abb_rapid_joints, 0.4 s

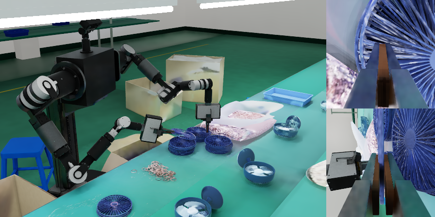R joints 127 -87 -138 -104 3 56 117, 493 9 117, 79 55 -27, -22 -15 -96, 3. L joints -141 -95 135 -66 -32 107 23, 635 249 50, 1 0 -100, -93 -37 -1, 0. Camera 1029 -1616 879, -32 88 -34, 94 34 0
T_ROB_R: MoveAbsJ [127.4,-87.0,-138.4,-104.1,3.1,56.0,117.4], vmax, fine, tool0;
T_ROB_R: g_MoveTo 3.3;
T_ROB_L: MoveAbsJ [-141.5,-95.0,134.7,-66.0,-31.9,106.6,23.3], vmax, fine, tool0;
T_ROB_L: g_MoveTo 0.0;

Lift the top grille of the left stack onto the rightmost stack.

T_ROB_R: MoveAbsJ [126.5,-87.1,-137.5,-104.1,3.2,55.4,116.3], vmax, fine, tool0;
T_ROB_R: g_MoveTo 0.0;
